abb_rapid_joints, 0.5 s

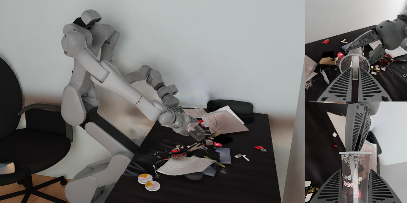R joints 5 -41 -116 -62 -1 44 0, 582 0 93, 24 82 -51, 50 35 79, 78. L joints 83 4 12 -131 20 59 -35, 529 35 103, 69 -45 -57, -54 -84 1, 17. Camera 967 -1665 860, -32 88 -34, 94 34 0
T_ROB_R: MoveAbsJ [5.4,-41.0,-116.5,-61.7,-0.9,43.6,-0.1], vmax, fine, tool0;
T_ROB_R: g_MoveTo 78.2;
T_ROB_L: MoveAbsJ [82.5,3.8,12.0,-131.2,20.0,59.1,-35.2], vmax, fine, tool0;
T_ROB_L: g_MoveTo 16.9;

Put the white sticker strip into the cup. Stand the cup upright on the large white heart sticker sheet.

T_ROB_R: g_MoveTo 77.2;
T_ROB_L: MoveAbsJ [81.4,3.3,12.4,-129.5,20.1,58.6,-34.7], vmax, fine, tool0;
T_ROB_L: g_MoveTo 15.6;
